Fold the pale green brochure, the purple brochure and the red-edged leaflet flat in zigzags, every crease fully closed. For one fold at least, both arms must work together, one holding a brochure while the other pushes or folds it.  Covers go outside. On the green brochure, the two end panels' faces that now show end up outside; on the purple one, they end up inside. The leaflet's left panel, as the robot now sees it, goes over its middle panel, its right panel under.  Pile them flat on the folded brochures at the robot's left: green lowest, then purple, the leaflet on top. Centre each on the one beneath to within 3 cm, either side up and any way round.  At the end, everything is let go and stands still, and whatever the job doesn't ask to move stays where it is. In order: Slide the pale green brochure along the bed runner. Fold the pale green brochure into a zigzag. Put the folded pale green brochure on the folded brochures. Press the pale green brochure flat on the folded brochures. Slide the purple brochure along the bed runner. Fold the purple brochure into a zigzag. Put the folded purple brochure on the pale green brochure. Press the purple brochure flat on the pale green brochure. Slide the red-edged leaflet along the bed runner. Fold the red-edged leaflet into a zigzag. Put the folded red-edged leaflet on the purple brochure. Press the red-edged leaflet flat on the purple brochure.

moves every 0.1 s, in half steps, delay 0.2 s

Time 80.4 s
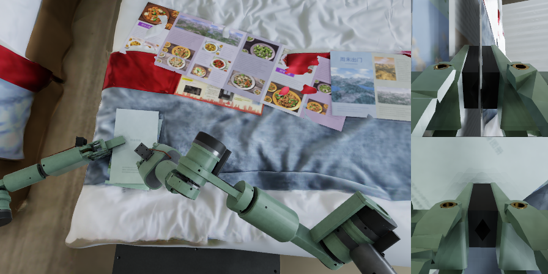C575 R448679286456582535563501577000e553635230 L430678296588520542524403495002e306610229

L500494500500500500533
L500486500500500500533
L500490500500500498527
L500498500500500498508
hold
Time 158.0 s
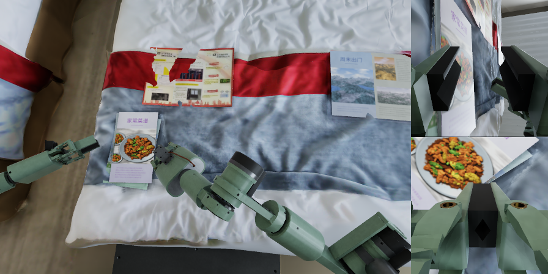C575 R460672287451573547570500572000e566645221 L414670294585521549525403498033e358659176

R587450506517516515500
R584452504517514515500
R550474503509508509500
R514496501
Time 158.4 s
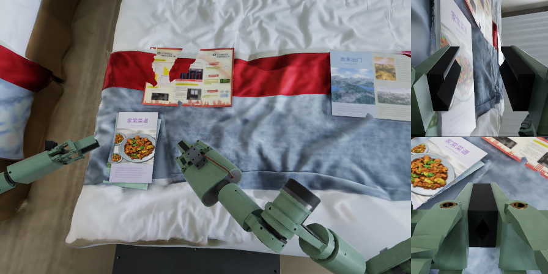C575 R478661288449561561577500564000e581650214 L414670294585521549525403498033e358659176

hold
hold
hold
L526476526494498504490
L554452553489496511490
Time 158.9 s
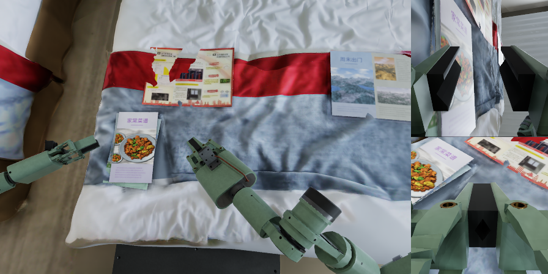C575 R483659289450558564579501562000e587651211 L414670294585521549525403498033e358659178

L560442564489496515481
L560440564491496515490
L561438566493496515483e507490598
L561440566491496515490e509484610
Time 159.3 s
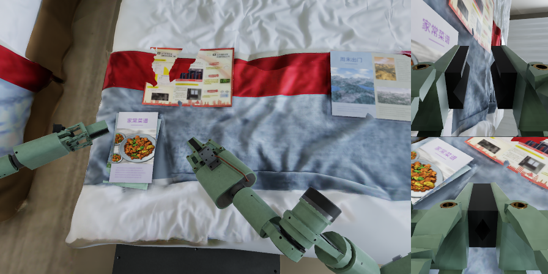C575 R483659289450558564579501562000e587651211 L423663302582529549530405507018e360659186

L533464538497498510500
L509486509
hold
hold
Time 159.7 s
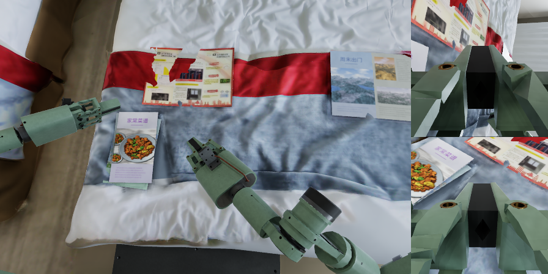C575 R483659289450558564579501562000e587651211 L434651313578539549538408513000e363657205

hold
L503504508e502500506
L508516528496498500500e513498519
L517528549490494501500e529494538
L531538570488492503500e542488555
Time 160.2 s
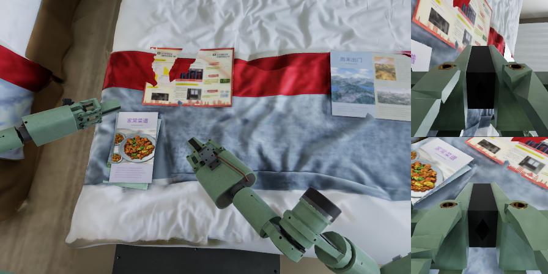C575 R483659289450558564579501562000e587651211 L434652314578540549538409514000e363657205

L544546583486492505500e555482568
L556550590484492507500e563474578
L566548590483492509500e570466584
L574550583483494511500e574458583
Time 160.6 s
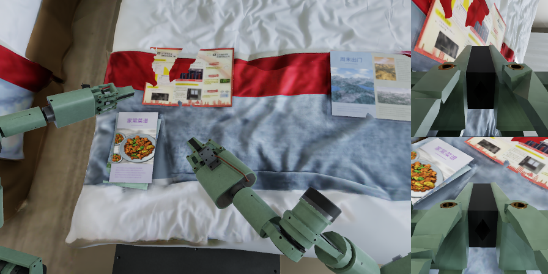C575 R483659289450558564579501562000e587651211 L441663330573548549540412526000e373653218

L579544573485496515500e574450581
L580532563487498517500e573444575
L580526553489500517500e573440569
L573516541491502517500e566440560
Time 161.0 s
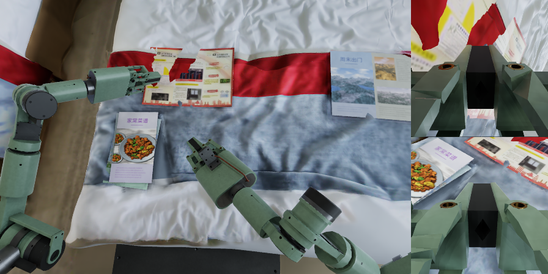C575 R483659289450558564579501562000e587651211 L456674347566561545547421539000e388644235

L564510530495502516500e555444548
L554504522497502514500e547450537
L537498516499502512500e534460528
L521498509499502508500e521476517
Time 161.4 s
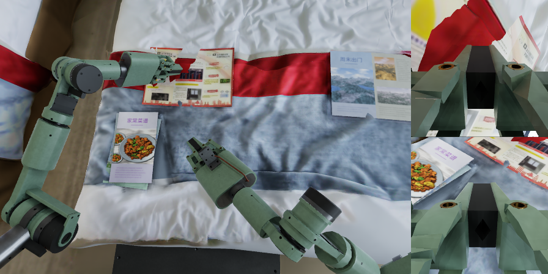C575 R483659289450558564579501562000e587651211 L470679354558571540556430543000e400633246

L506498504e509490507
hold
hold
hold
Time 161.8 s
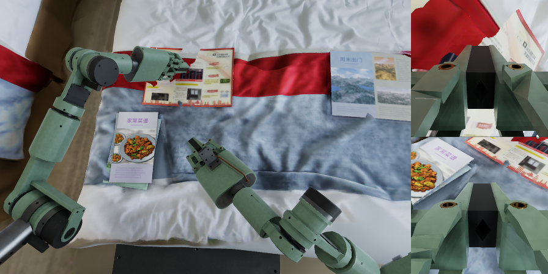C575 R483659289450558564579501562000e587651211 L474679356555574539560433543000e404628250

hold
L500502500
L500504500
L502506500
L500506500
L500504500e478502505
L500504500e474502506
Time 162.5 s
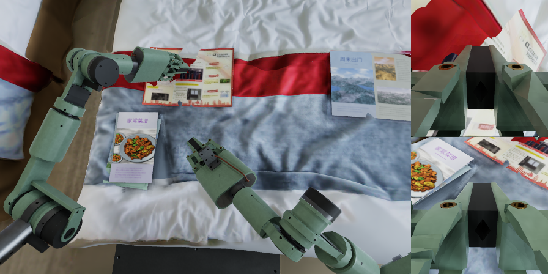C575 R483659289450558564579501562000e587651211 L474680356555574539560433544000e404628250

L496508500
L498506500
L500504500
L500504500
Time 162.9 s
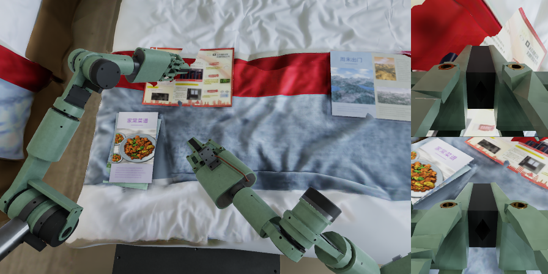C575 R483659289450558564579501562000e587651211 L475680356555574539560433543000e402628250

L500504500e480500505
L500506500e476500508
L498506500
L498506500
